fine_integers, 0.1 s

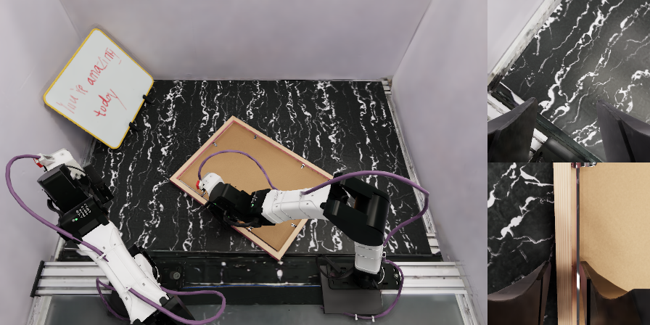R 183 98 28, 39 51 -76, 79 -61 0, 31. L 155 429 209, 62 46 -64, 60 -80 1, 59. Camera -189 33 957, 51 0 -86, 0 -100 0
18270,9757,2810,-24169,-11931,-8822,3090,15517,42902,20889,-24870,-8367,-11789,5931

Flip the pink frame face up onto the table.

18130,9855,2736,-24151,-12067,-8664,2787,15520,42904,20890,-24869,-8366,-11790,5975
